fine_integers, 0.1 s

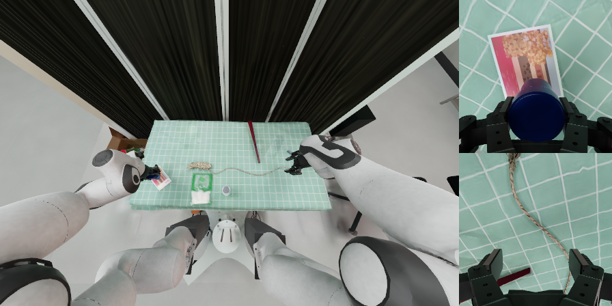R 441 -337 112, 1 39 -92, -97 22 8, 65. L 332 435 97, 0 -1 -100, 56 -83 1, 44. Camera 216 -4 860, 35 1 -94, 6 -100 1
44080,-33652,11243,-17658,22422,4372,6530,33167,43506,9676,29959,9172,-66,4395

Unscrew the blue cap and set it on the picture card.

46960,-38064,10305,-17639,23694,3302,6540,33785,44951,8552,30154,9114,-11,418
